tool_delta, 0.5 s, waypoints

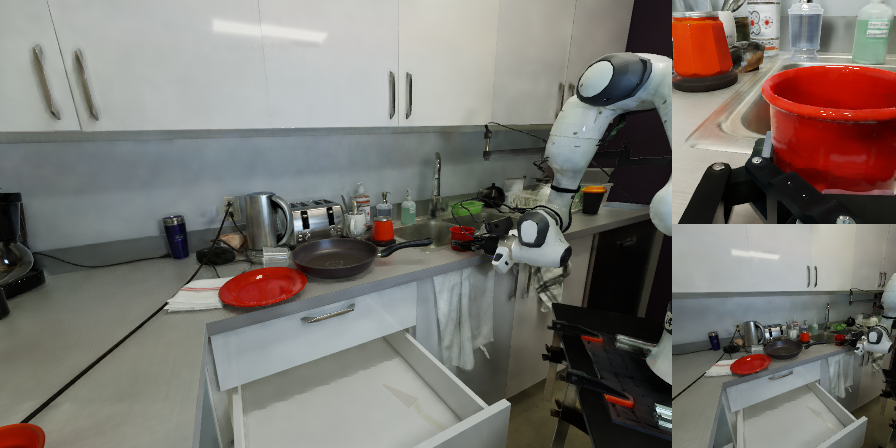R 475 341 1022, -52 8 85, 85 0 52, 81. Camera 375, -1 23 97, 100 6 0

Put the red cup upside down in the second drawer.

R548479474517500499459
